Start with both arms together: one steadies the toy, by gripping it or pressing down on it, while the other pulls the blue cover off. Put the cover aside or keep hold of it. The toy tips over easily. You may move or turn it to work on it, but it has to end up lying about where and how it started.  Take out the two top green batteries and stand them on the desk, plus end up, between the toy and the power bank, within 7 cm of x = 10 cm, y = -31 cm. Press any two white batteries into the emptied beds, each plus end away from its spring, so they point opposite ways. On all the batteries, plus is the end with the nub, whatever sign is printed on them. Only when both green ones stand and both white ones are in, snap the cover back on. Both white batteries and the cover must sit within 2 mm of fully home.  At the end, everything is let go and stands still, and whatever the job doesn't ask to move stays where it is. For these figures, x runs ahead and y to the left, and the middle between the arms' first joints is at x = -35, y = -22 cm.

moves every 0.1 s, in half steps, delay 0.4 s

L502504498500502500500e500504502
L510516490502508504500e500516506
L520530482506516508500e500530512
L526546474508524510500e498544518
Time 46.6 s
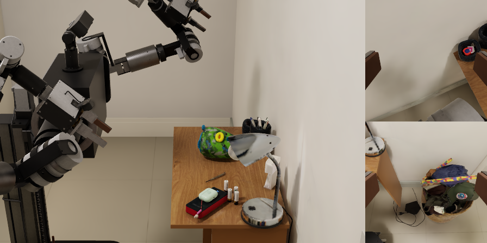C525 R451660561577563498499497400075e371659498 L519657809580560504473541413075e498681834

L530562464508532512500e496558524
L533576456508538514500e492570528
L529590450506542516500e486580532
L523602444504546516500e480588536
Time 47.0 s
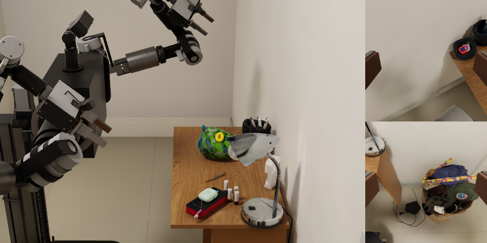C525 R451660561577563498499497400075e371659498 L523663805577564497461543419075e497687837

L515608440500550516500e472592540
L505612438494552516500e464596542
L493612436490552516500e456598541
L483610436484550514500e445596543
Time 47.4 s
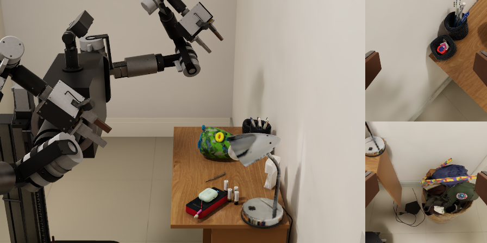C525 R451660561577563498499497400075e371659498 L529679795567571478435541436074e495701843

L475602440478546510500e435594545
L469592446474542510500e430588543
L467582452468536508500e424582543
L468570460464528506500e418576543
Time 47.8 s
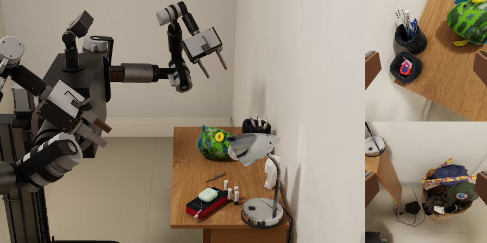C525 R451660561577563498499497400075e371659498 L529702779544574450411530467074e486721851

L472560470464520504500e416566539
L480550480464512502500e416556537
L486544490466506502500e416546535
L494540500468500502500e420536533
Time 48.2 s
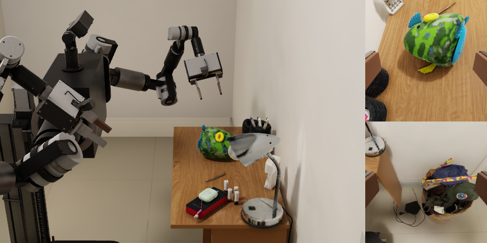C525 R451660561577563498499497400075e371659498 L522720766521561423403521491074e471740861

L500538506470494500500e422528531
L504536512476490500500e428522527
L506534518480490502500e440514521
L510530518484490500500e448510517
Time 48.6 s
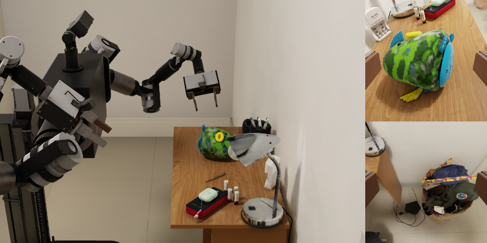C525 R451660561577563498499497400075e371659498 L519729762514536408402519493074e453752869

L510526518490490500500e460506514
L506518514492492500500e470504512
L502512508496494500500e482502506
L500506504e494500502
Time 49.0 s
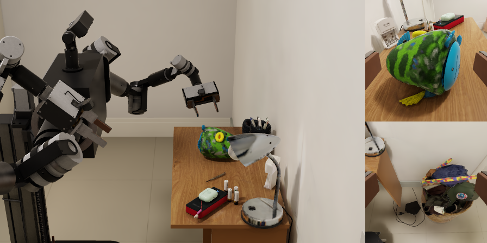C525 R451660561577563498499497400075e371659498 L520736764521518404403518483074e438756874

hold
hold
hold
hold
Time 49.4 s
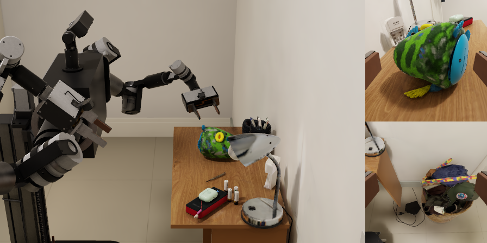C525 R451660561577563498499497400075e371659498 L521739767526513404404517477074e432757876

R502500500e500496502
R508498496498504500500e502486504
R518494492494508500500e504470510
R528490492492512502500e506456516
R536488492488516502500e512442522
R544486493484516500500e520434526
R552486493482516500500e530428530
R562484497480516500500e542420538
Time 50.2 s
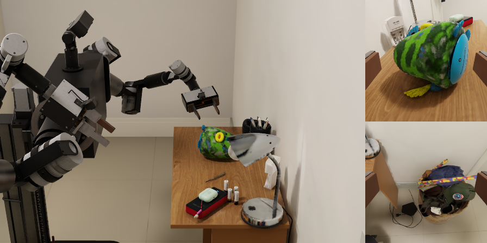C525 R454659560577563492495494400075e372655499 L521739767526514404404517476074e432757877

R572484505478514500500e555412545
R582486515476510498500e571412551
R590490529474506498500e589414557
R598498543472502498500e607418565
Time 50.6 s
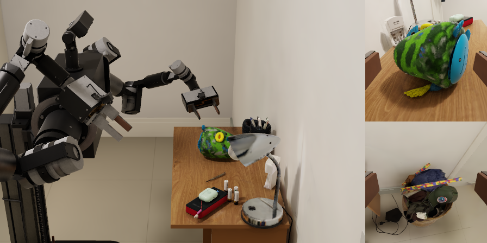C525 R466655558575560472481480404075e380637507 L521739767526513404404517476074e432757877

R607508557472496498500e621428571
R611520575474490496500e637442576
R613536595478486496500e651460582
R611554615482480498500e659478586
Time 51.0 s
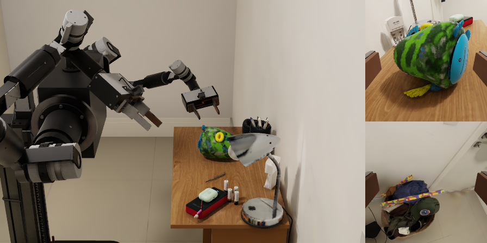C525 R483652562574552458475464410075e395621518 L521739767526513404404517476074e432757877

R602572633486472500500e663500588
R590588647490468500500e663524590
R574602659498466502500e661544594
R554614671504464504500e653564594
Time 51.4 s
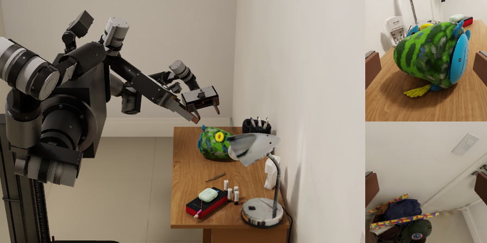C525 R508657581580541456480450416075e425610535 L521739767526513404404517476074e432757877

R532620674510464506500e643582596
R510622676514464510500e629596593
R488618672518466510500e613606591
R468610666524468512500e595614587
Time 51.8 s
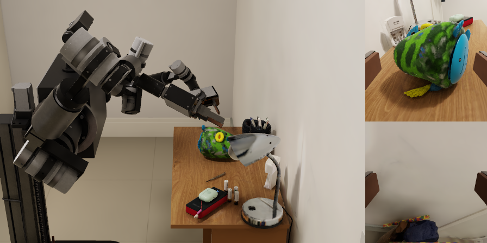C525 R527676614589538476500446416075e459617554 L521739767526513404404517476074e432757877

R454598655526472514500e577616579
R444582643528476514500e561614577
R439568629528478514500e547610567
R437554611526480514500e533600558
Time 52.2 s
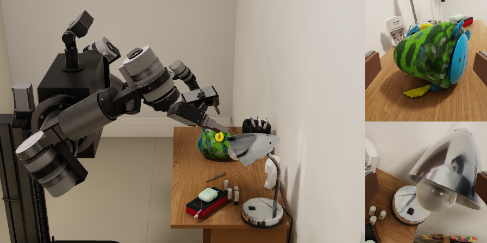C525 R527703657589545509529460413075e488640577 L521739767526513404404517476074e432757877

R441540595524484514500e523588550
R447528577522490512500e513574544
R457520560518492510500e508560536
R470514542512494508500e506542522
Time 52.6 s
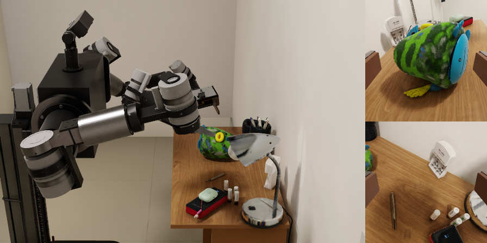C525 R516717683581549531545480413075e499661590 L521739767526513404404517476074e432757877

R482508522506498506500e502524512
R492502508e500508504
hold
hold
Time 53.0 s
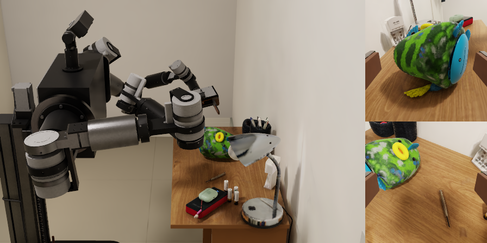C525 R505722699574550546553499415075e502676599 L521739767526513404404517476074e432757877

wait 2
R518508512508510510492 L500500500500500500483
R534514522516520520492 L500500500500500500483
R556524539524532536480 L500500500500500500479
R575532553531544548481 L500500500500500500483
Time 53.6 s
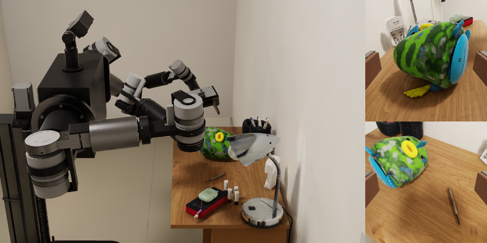C525 R504723700573550546554500416075e502680601 L521739767526513404404517476074e432757877

R583536557535550552479e494564540 L500500500500500500478
R585538561537552556484e489558546 L500500500500500500482
R579538557531546550494 L500500500500500500488
R571542553528538542500 L500500498500500500493
